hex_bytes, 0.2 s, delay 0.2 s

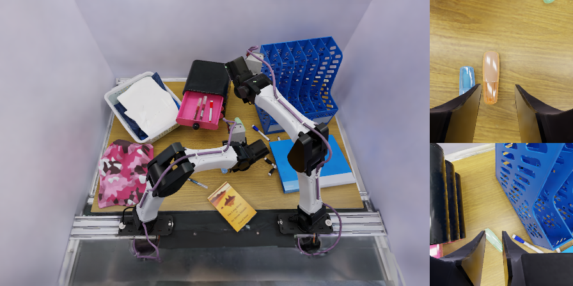R 132 722 656, 26 56 79, 96 -3 -29, 20. L 79 897 452, -11 68 73, 98 -4 18, 43. Camera 962, 0 87 49, 100 0 0

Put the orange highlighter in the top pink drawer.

82B8478127E480481AC3B7FA7FF8017FB8048127D0
